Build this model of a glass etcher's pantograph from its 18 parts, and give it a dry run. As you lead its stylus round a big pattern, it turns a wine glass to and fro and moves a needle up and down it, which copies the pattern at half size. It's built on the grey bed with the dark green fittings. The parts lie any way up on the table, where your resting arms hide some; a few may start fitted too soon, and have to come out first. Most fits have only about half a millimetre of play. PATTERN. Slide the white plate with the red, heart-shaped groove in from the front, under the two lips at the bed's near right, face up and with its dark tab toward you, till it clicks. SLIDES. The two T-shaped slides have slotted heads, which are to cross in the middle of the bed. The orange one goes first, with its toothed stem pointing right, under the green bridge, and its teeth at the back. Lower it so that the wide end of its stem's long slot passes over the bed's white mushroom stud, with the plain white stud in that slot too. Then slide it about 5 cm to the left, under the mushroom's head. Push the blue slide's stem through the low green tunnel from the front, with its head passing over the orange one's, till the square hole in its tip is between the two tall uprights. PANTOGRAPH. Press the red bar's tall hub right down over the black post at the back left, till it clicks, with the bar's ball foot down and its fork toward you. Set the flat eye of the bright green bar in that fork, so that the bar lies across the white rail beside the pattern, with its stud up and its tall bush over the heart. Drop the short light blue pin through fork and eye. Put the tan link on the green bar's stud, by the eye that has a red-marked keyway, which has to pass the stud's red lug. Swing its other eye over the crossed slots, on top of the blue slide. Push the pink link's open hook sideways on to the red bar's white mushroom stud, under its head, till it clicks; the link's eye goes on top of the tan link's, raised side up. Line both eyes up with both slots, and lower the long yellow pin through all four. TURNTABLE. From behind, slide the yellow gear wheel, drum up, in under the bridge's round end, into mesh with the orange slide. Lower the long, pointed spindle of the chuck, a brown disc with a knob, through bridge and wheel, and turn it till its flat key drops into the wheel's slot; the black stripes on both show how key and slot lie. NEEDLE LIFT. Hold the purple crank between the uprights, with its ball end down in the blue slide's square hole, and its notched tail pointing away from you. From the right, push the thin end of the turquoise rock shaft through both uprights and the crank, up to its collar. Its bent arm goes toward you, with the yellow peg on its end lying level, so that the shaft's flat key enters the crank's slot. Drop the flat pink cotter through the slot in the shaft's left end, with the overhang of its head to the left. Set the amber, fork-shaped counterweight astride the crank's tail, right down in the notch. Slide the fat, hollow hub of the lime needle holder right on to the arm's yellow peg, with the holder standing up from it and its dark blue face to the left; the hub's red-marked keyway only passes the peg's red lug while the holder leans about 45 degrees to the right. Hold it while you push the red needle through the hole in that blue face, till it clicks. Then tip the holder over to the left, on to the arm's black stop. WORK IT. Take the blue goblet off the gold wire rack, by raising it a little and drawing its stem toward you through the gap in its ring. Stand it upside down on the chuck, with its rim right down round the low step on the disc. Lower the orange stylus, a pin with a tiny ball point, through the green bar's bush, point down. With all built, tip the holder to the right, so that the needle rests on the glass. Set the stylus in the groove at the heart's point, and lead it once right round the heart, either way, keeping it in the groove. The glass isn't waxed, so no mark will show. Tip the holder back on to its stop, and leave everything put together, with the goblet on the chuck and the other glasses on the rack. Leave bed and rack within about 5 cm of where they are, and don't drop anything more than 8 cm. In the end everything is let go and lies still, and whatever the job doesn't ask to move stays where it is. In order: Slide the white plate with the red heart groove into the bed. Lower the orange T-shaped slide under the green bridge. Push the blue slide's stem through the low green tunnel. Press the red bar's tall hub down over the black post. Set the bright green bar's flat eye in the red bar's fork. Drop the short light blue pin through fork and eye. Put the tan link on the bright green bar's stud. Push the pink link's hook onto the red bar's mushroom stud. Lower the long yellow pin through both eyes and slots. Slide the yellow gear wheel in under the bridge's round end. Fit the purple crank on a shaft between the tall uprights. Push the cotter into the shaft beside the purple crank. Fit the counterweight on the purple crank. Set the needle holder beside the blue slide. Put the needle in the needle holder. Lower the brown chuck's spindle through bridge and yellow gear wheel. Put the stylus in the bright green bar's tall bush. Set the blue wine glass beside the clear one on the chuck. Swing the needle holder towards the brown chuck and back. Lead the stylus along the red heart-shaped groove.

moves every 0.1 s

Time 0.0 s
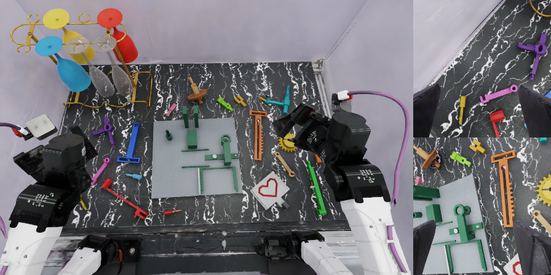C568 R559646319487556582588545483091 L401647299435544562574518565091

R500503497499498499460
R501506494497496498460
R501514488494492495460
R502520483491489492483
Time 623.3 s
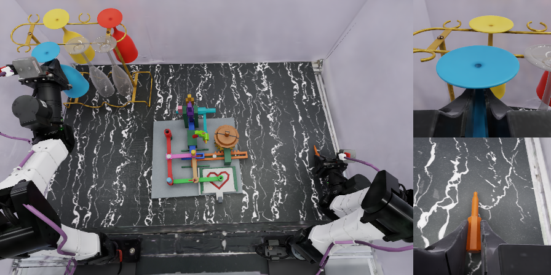C568 R608705315498527596600500503015 L388632365486474596599501514010

hold
hold
hold
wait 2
R500494500502500498490 L501501493
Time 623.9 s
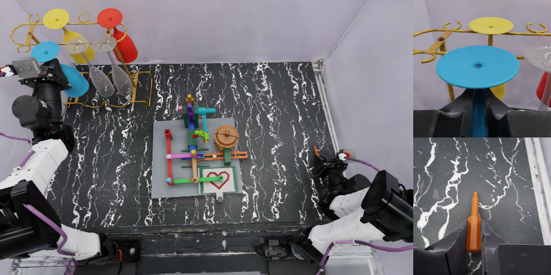C568 R608705315498527596600500503015 L389632365486474596599501514010

R500489500503500497490 L501501485
R498483500503499495490 L502501471
R497477499502498493490 L501498461
R493477497497494491490 L502495462500502500491
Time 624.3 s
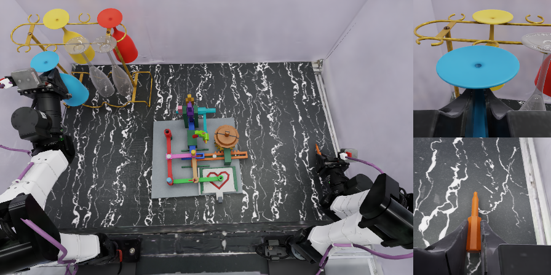C568 R609701315498525597600495503015 L389633356485475596599501516010

R488484495491492490490 L505492467501504500491
R481493493483489490490 L516486480501511500491
R478500493478486490490 L526487489500517500491
R480505491477488491490 L537488494499520500491
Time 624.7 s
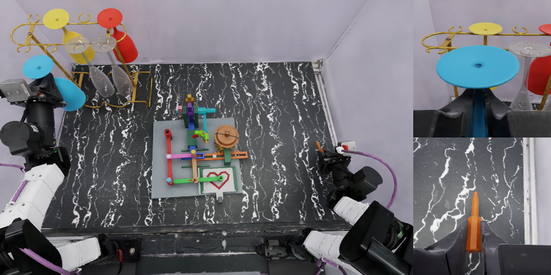C568 R605693316492533594597482515015 L392626348492470595600501508010

R483510487476490492490 L544492495497521499491
R483515484476491494490 L548493495497520499491
R484512485478492493490 L552496495497519499491
R487505488481491492490 L556500495496518499491
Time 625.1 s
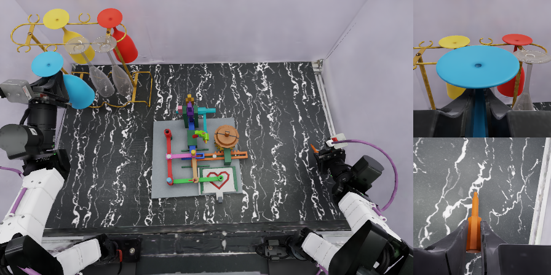C568 R600694314486551585594479528015 L404620345508466594600502492010

R488501489482491491490 L555505495495516498491
R492500491487494493490 L539511498494511498491
R492500491487494492490 L538512498494509498491
R491499490487494492490 L538513498494509499491
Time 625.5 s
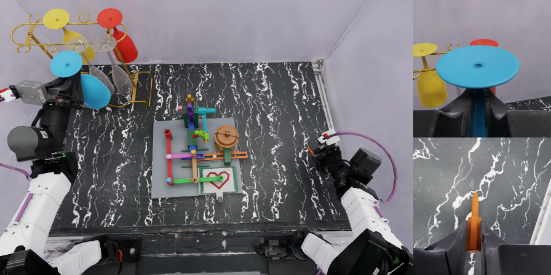C568 R597694312483562576590477538015 L418618343520466592598502480010

R490495493486492491490 L546513496494510499491
R494493496490494492490 L535511497495507499491
R494493494489494492490 L533510497495505499491
R493495491488494491490 L533512498495504499491
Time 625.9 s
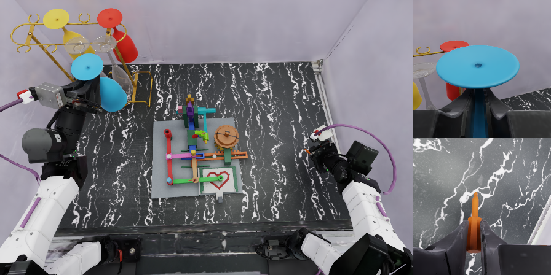C568 R595692311483571568585476547015 L430618340529465589595502470010

R491493492486492490490 L541513497495505499491
R494493494490494492490 L531513499495503500491
R495494493489494492490 L530513499495502501491
R495497491487494492490 L530512499496502501491
